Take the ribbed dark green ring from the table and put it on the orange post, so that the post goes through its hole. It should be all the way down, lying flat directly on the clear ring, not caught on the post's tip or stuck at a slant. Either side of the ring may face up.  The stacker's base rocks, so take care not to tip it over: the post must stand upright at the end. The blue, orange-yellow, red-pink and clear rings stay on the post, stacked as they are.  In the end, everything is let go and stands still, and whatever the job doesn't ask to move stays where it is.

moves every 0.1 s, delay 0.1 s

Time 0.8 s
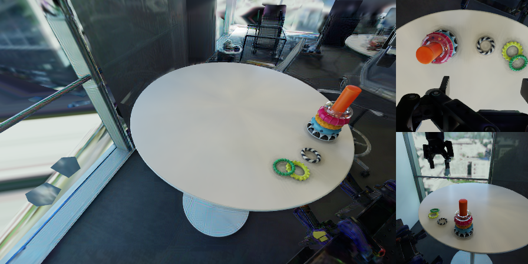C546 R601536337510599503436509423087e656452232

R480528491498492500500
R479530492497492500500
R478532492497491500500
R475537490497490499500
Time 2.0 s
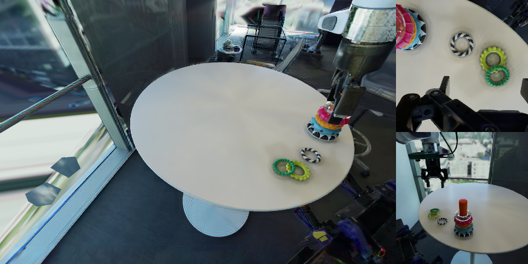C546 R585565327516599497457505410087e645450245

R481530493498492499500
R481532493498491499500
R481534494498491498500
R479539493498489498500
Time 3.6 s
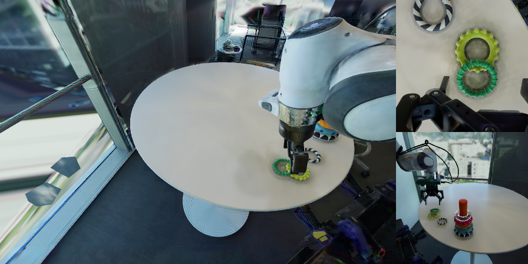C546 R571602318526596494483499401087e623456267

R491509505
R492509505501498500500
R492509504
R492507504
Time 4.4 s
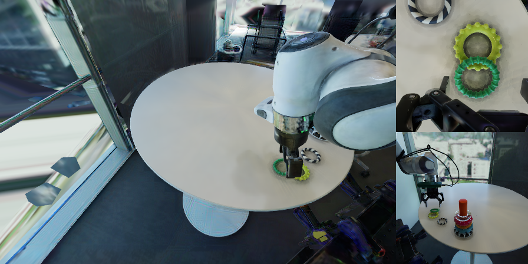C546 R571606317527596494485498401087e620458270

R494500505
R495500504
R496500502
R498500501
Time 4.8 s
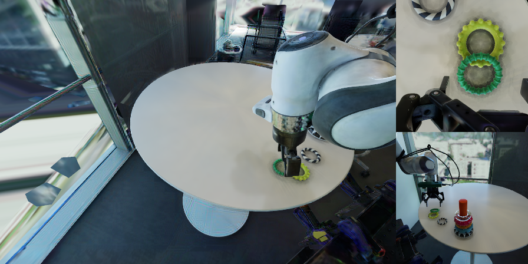C546 R569605318526596495486499401087e620458270

hold
hold
hold
R503501502500502499500
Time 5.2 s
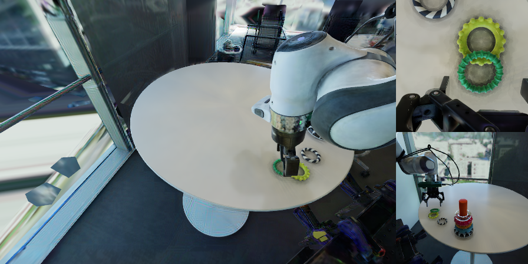C546 R569606319526596496485499401087e619458270

R506502504500504498500
R508506504500504498500
R508508503500503498500
R509510503
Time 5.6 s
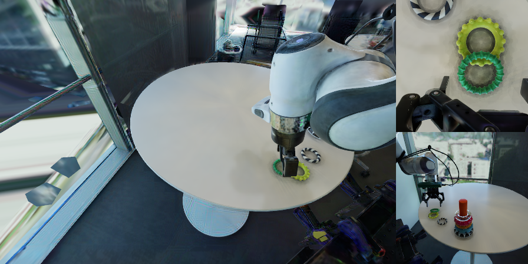C546 R569606319527596495483500401087e619459271

R507507503
R506507504
R506507504
R505506504
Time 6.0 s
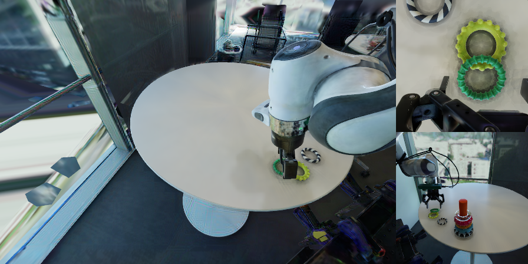C546 R570609319528596495482500402087e618460272

R505506503
R506505503
R506504503
R506503503
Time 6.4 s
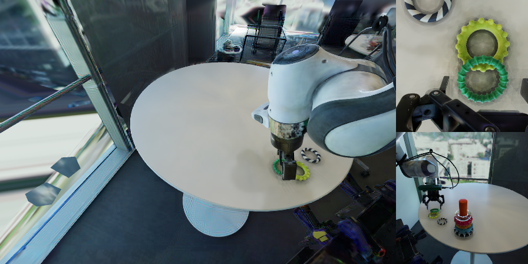C546 R571611319528596495482500402087e617460273

R505502503
R505501503
R505501503500500500460
R505500503500500500460
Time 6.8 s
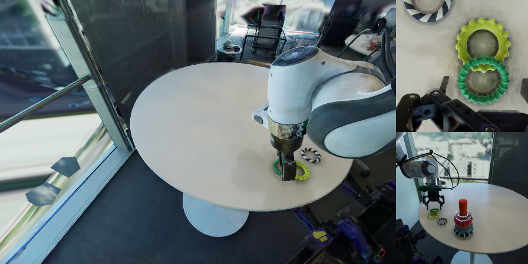C546 R571611319528596495482500402086e617460273

R504500502500500500460
R503500501500500501460
R502500500500500501460
R502500500499500500460
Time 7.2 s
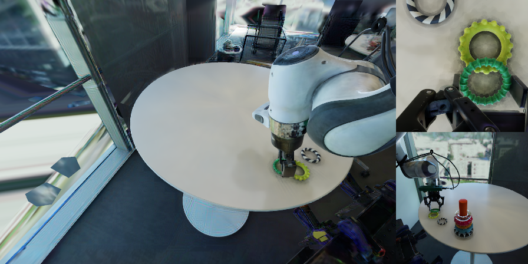C546 R571611319528596495481500402064e617460274

R502500499499500500460
R502500499
R502500499
R502500498
R502500498
R501500498
R501500498
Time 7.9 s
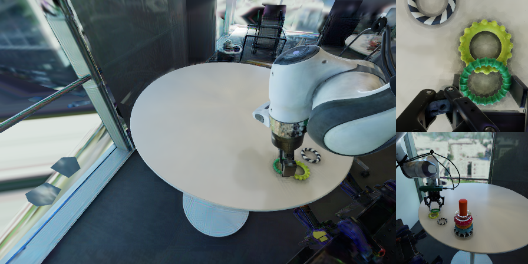C546 R572611320528596495481500402064e617460274

R501500498
R501500498
R501500498
R501500498
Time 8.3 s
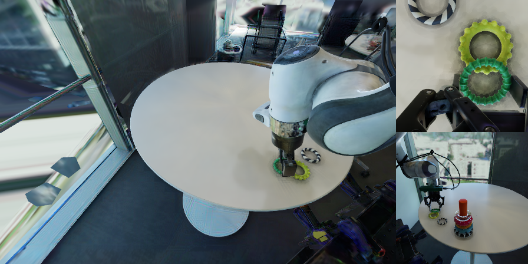C546 R572611320528596495482500402064e617460274

R501500498
R501500498
R501500498
R501500498
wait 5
R500487500
R500474500
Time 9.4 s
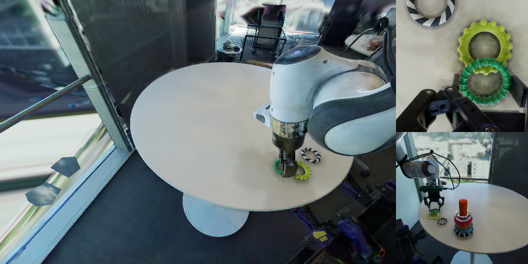C546 R572611319528596494481499402064e618460273

R504453504501503503490
R506434509503507505490
R513423514504509507490
R519419517504510508490
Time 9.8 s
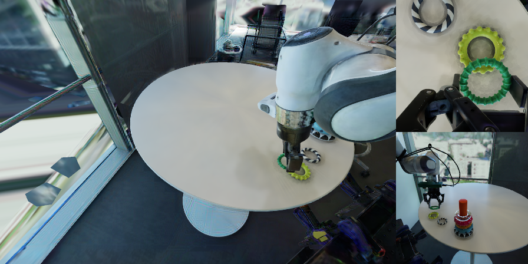C546 R573602320525596492477498403064e623457268

R527422521504510508490
R532427523504511508490
R537435527504511507490
R539440529504511507490
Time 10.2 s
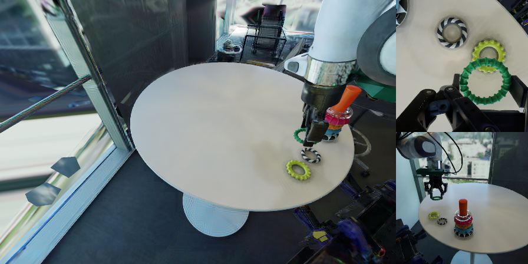C546 R580581327517598493466499406064e636451256

R538451529504510507490
R536459528503509506490
R533466526503508505490
R532472526503507504490
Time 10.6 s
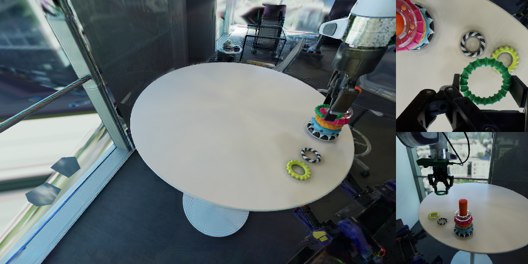C546 R592568336510599495456500410064e644450249

R532476528503507504490
R532478529503507504490
R534481531503507505490
R533483534504507505490
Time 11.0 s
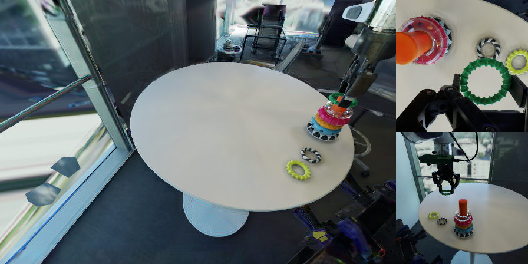C546 R603564343505600496450499414064e648450246

R531484535505507505490
R521486530504505503490
R516489528504503502490
R513491527503502501490
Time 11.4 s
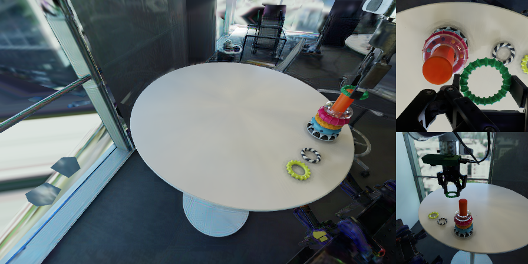C546 R613562349501600498444499417064e650450246

R512492527503502501490
R512494527503501501490
R510494526503501501490
R508495524
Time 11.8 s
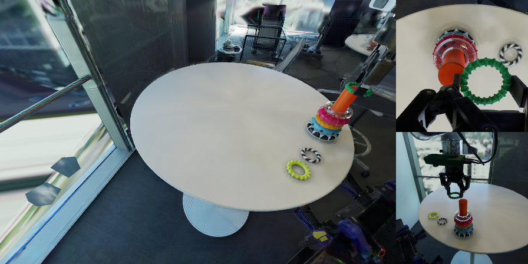C546 R617562352500600499443499418064e650450247

R507495523
R506494523
R506494523
R506494523
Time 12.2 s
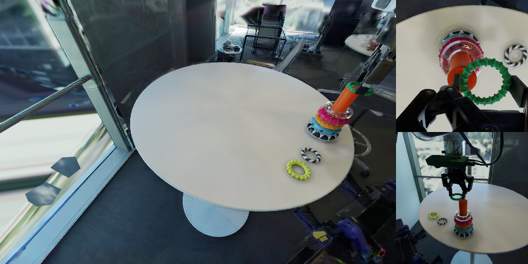C546 R620563354499600499442499418064e650450248

R504494521
R502494520
R500493518
R500493518
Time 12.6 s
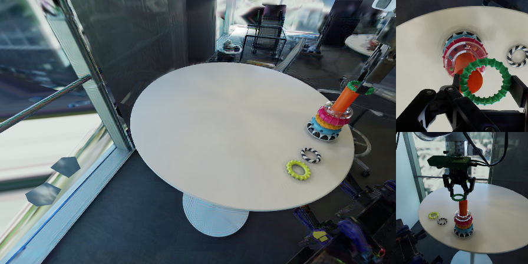C546 R621563355499600499442499418064e649450249

R500493517
R500493517
R500494514
R500497510
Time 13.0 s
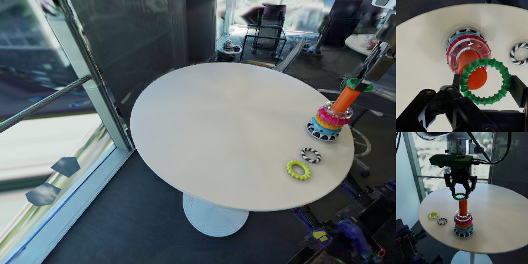C546 R621562357499600500442500418064e649450250

R500499505
hold
hold
hold
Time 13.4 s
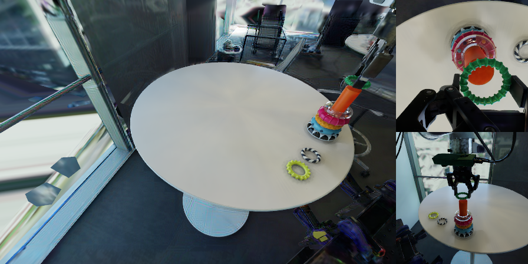C546 R621561360500600501442500418064e648450251

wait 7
R504502500
R507505501
R507507501
R505509501
R502511500
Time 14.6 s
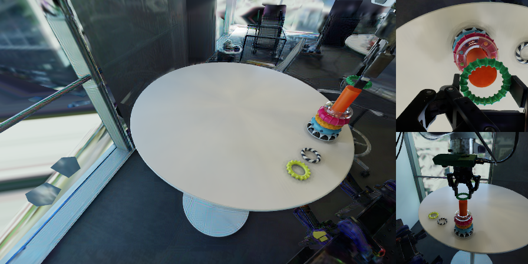C546 R622561360499600501442500418064e648450251

R500512499
R500513499
R500513500
R500515500
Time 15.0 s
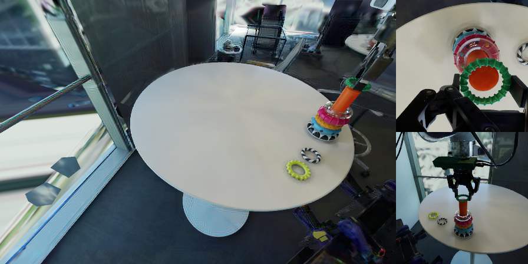C546 R623563360499600501442500418064e648450252

R500516500
R500521500
R500525500
R501528500
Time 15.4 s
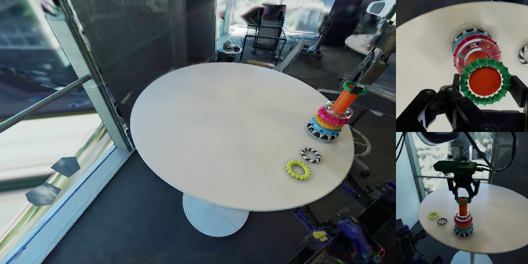C546 R623567360499600501442501418064e647450254

R501528500
R501525500
R500522500
R500518499
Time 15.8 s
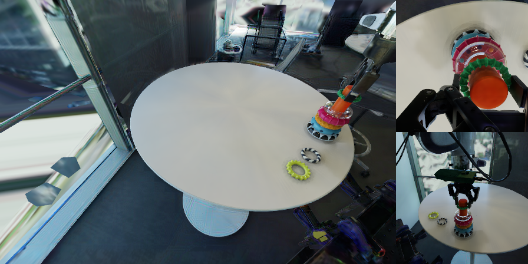C546 R623574360499600501442500418064e646451257

R500516499
R500515499
R500512499
R500512499
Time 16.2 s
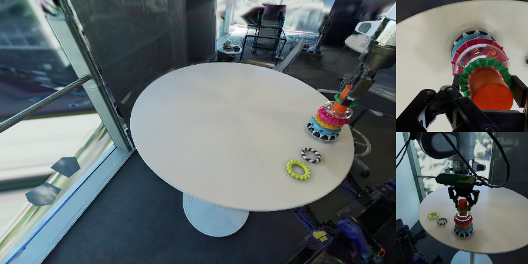C546 R623577360499600501442500418064e645451259

R500513499
R500511499
R500509499
R500507499
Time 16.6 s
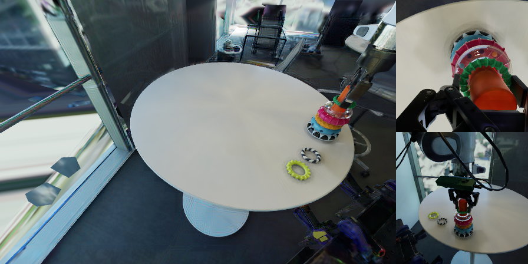C546 R623579360499600501442500418064e644451260

R500505499
R500504499
R500503499
R499502499
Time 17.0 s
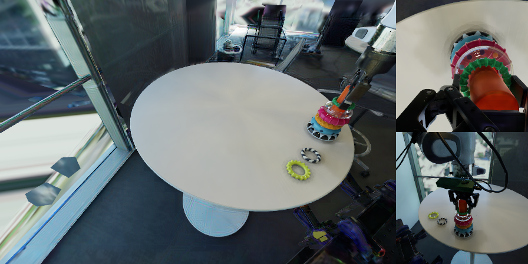C546 R623580360500600501442500418064e644451261

hold
hold
hold
hold
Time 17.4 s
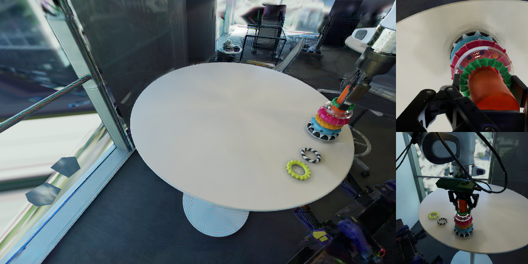C546 R623581360500600501442500418064e644451261

hold
hold
R500499500500501500524
R500499500500501500524
R500500500500501500524
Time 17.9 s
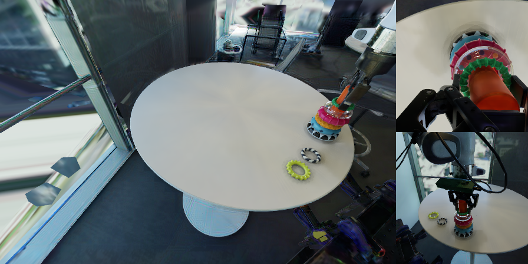C546 R623581360499600501442500418067e644451261

R500499500500501500518
R500499500500501500508
hold
hold
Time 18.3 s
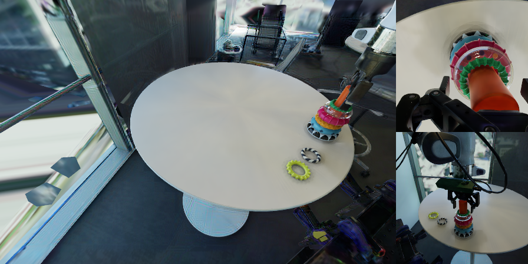C546 R623581360499600501442500418087e644451261

hold
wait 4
R500488500
R500476500
R500456500
